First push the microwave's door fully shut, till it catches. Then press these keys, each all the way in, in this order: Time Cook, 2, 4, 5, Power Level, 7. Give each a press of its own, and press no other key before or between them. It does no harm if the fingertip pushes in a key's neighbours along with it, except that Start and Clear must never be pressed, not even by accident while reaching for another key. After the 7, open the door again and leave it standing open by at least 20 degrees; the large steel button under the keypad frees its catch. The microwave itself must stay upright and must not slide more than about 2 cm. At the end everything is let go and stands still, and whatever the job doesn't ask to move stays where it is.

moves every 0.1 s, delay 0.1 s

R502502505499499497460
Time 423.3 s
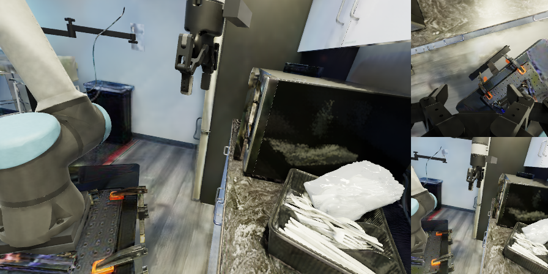C524 R499521350499600500459499409085

R504505510498499495460
R505507515498499493460
R504507515498499493460
R504507515498499493460
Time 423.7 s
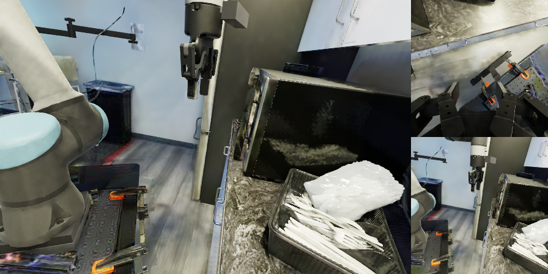C524 R500523353505600498460500408049

R503507513498499494460
R504507513498499494465
R504507513498498494481
R504508514498498493500
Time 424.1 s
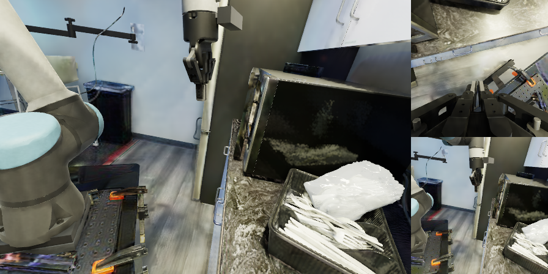C524 R502524358514599496462502408003

R504508514498499493500
R504509514498499493500
R504507513497499494500
R503508513497499494499
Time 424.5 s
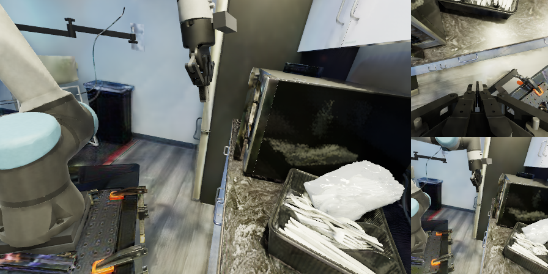C524 R504526363524597494464503407001

R504508513498499494499
R504509514498499494499
R505509514498498494499
R504509514497498494499
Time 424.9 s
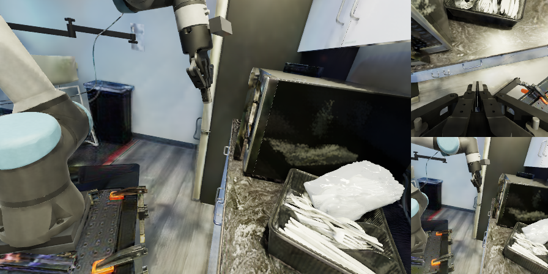C524 R506528368532594492465504406001

R504509512498499494499
R504509513498499494499
R504509513498499494499
R504509514497498494499
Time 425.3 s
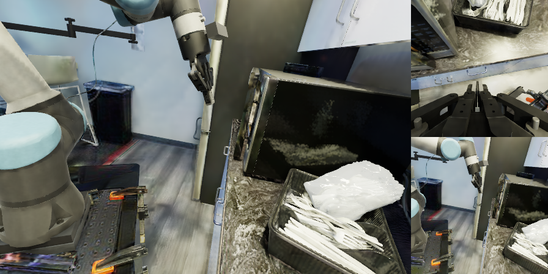C524 R508530373540591490467504406001

R504509514497499494499
R505510514497499494499
R504509513498499494499
R504509512498499494499
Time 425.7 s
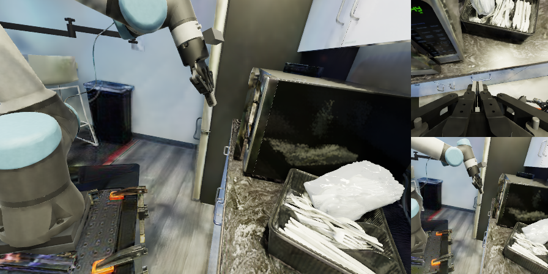C524 R510532378548587488469504405001

R504509513498499494499
R505509514497499494499
R505509514497498493499
R504509513497498493499
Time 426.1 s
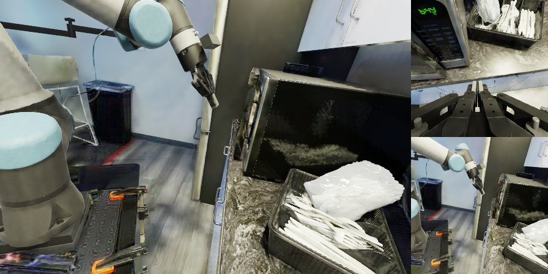C524 R512534383556582487471504404001

R504509512498499494499
R504509512498499495499
R505509513498499494499
R505509513497499493499
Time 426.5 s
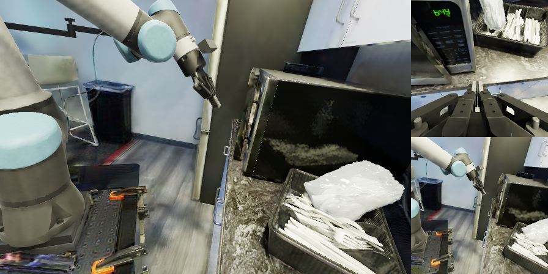C524 R514536388563577486473504404001

R505509513497499493499
R505509513497499494499
R504509512498498495499
R504508512498498494499
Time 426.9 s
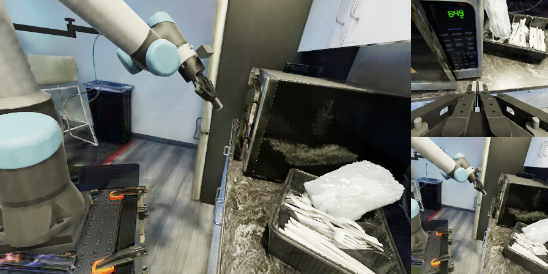C524 R517538393570570485475504403001

R505508512498498494499
R505509514497499493499
R506509513497499494499
R506508514497499493499
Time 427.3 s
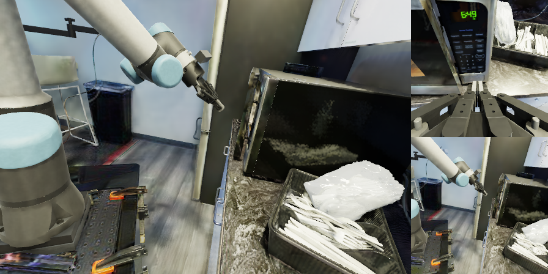C524 R519540398576564485477504403001

R506507512498499494499
R505507513497499494499
R506507512497498494499
R507507513497498493499
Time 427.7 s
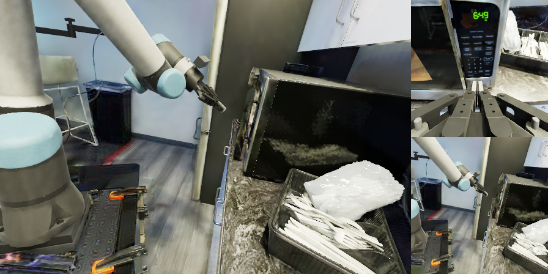C524 R521542402581557484478503402001

R507507512498498493499
R506506512498499494499
R505506510498499495499
R505505509498499496499
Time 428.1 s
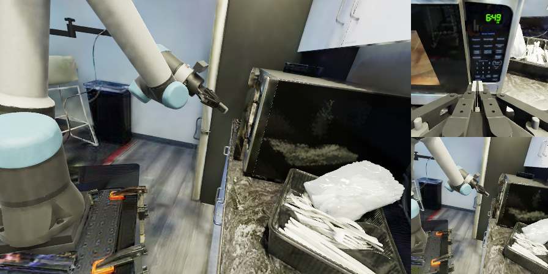C524 R524544407586549484481503402001

R505505507498499496499
R505504507498499497499
R504504506498500497499
R504504505498500497499
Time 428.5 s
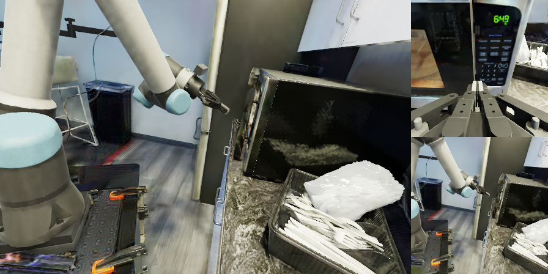C524 R526545410588544485482502402001

R504504505499500497499
R504504504499499498499
R503503504499499498499
R502503503
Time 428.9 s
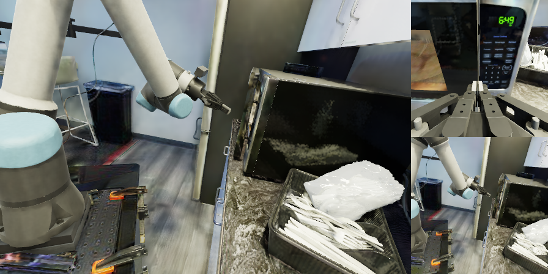C524 R527545411590541484482502402001

R502503503499500498499
R502503503
R502503503499499498499
R502503503
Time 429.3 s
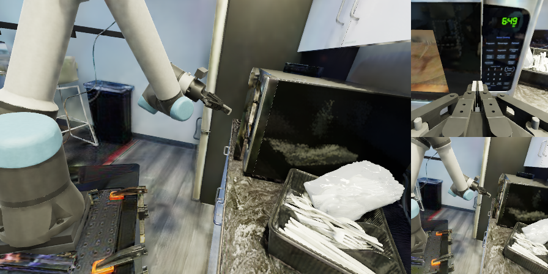C524 R528546412591539484483502402001

R502503502
R501503502499500499499
R501503502
R501504502
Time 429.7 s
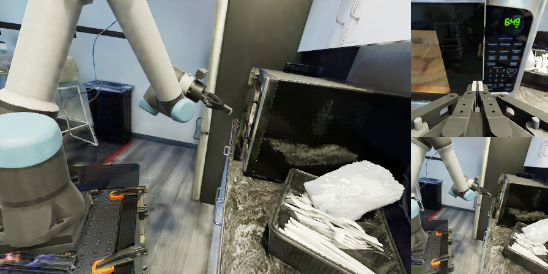C524 R529546413592537485483501401001

R502503502499500500499
R502503502498500499499
R502503502
R501503502
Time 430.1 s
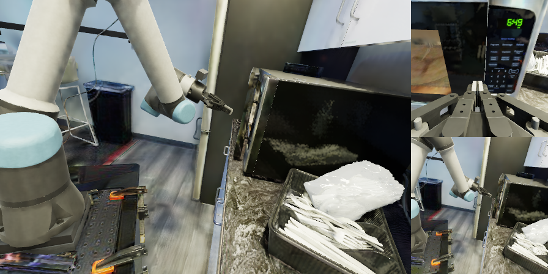C524 R530546414592536485483501401001

R501503502500499499499
R501503502
R500503501
R500503500
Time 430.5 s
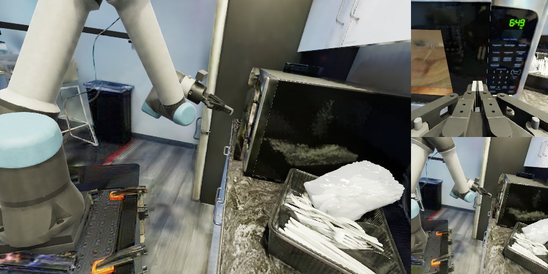C524 R530547415593534485484501401001

R499502499
R499502499
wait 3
R506501500
R512501499499501500499
R517501499
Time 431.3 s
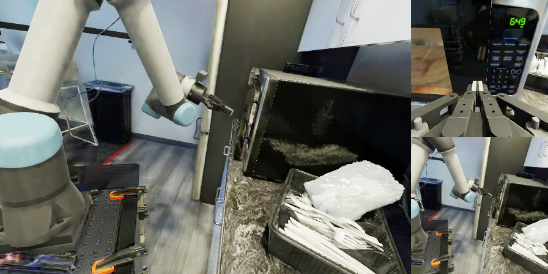C524 R531547415593534485484500401001

R516500499
R516500500
R513500500
R512501499
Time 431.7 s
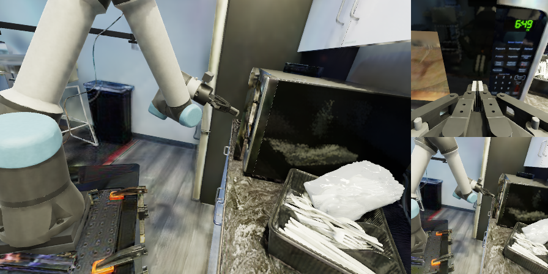C524 R537547414593534484483500401001

R510500498
R511500498
R510500498
R510500499
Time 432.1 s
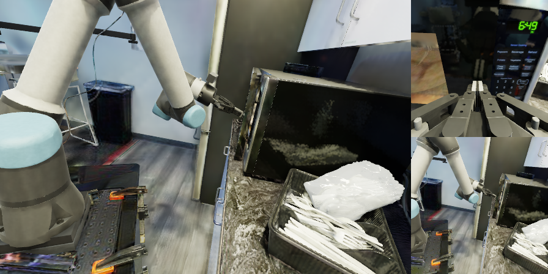C524 R540547414593534484483500401001

R508500499
R508500499
R507500499
R507500499
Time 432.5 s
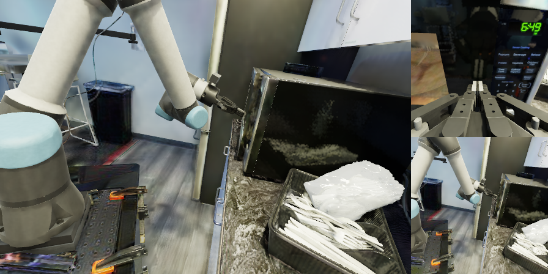C524 R543547413593534484483500401001

R507500499
R507500499
R506500499
R505500500
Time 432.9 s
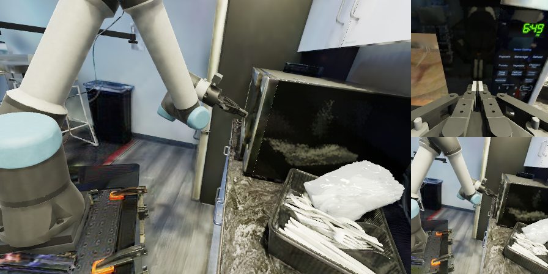C524 R544547413593534484483500401001

R505500500
R505500500
R505500499
R505500500
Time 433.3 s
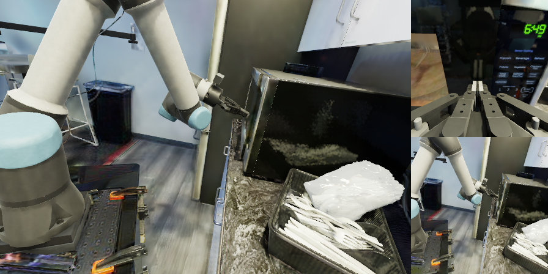C524 R545547413593534484483500401001

R505500500
R504500500
R504500499
R504500499
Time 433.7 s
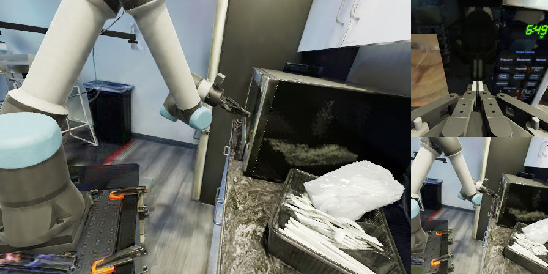C524 R546547413593534484483500401001

R504500499
R504500499
R503500500
R503500500
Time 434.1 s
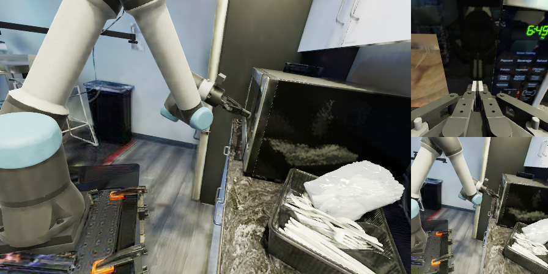C524 R547547413593534484483500401001

R502500500
R502500500
R502500500
R502500500
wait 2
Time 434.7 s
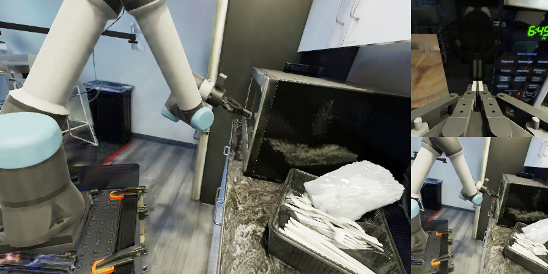C524 R548547413593534484483500401001

hold
hold
R501500500
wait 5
R497500496
R493500494
R492500493
R496499493
R498498491
R499497490
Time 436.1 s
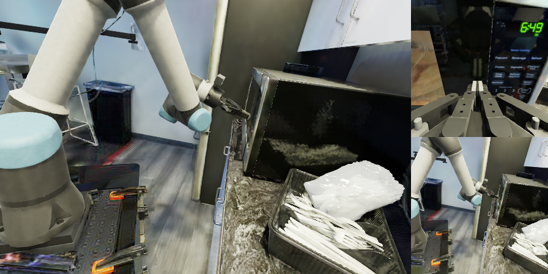C524 R546548410593534484483500401001

R499497490
R499497491
R499497491
R499497492
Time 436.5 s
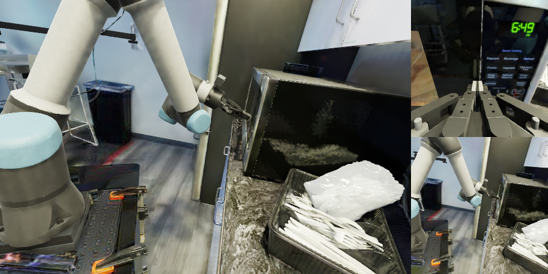C524 R546548407593535484484500401001

R499497493
R499497493
R499497493
R499497494
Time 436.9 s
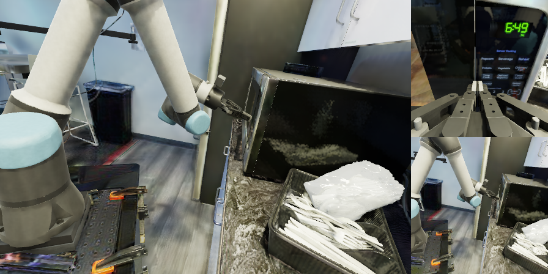C524 R546548405593535485484500401001

R499497495
R499496495
R499497495
R499497495
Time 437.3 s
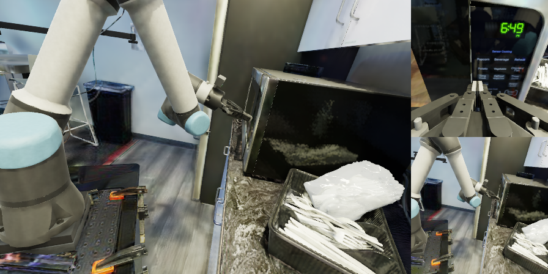C524 R546548404593534484483500401001

R499497496
R499497496
R499497497
R499498497
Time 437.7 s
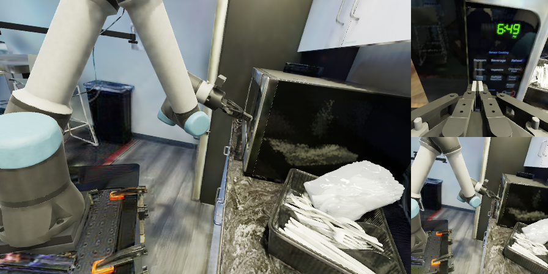C524 R546548403593534484483500401001

R500497498
R501497498
R502497499
R502498499
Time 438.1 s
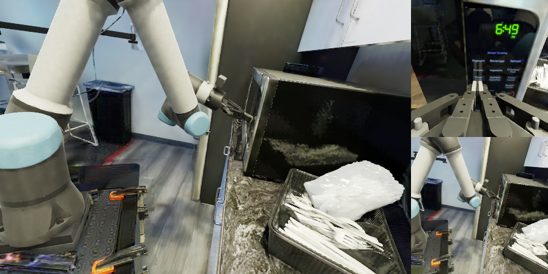C524 R547548402593534484483500401001

R501498499
hold
R500498499
R501498499
R500498499
R500498499
R500498499
R500498499
R500498499
R500498499
R500498499
R500498499
R497499500
R493500501500501500499
R493503499
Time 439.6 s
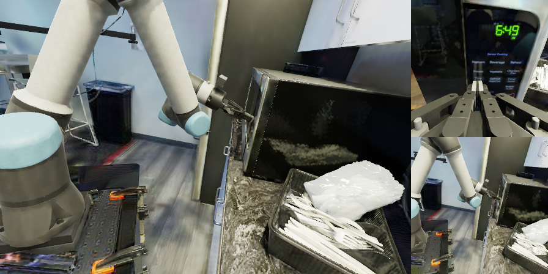C524 R547548402593534484483500401001

R495506497
R497508495
R497508495
R497505497
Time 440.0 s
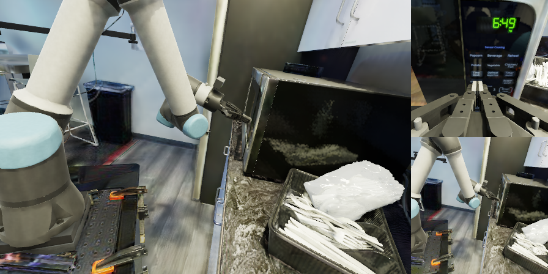C524 R545550402593534484483500402001

R498505497
R499506497
R499507496
R499507496
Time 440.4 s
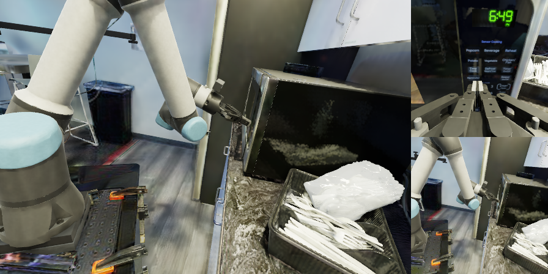C524 R545551401593534484483500402001

R499506496
R499506497
R499505497
R499505497
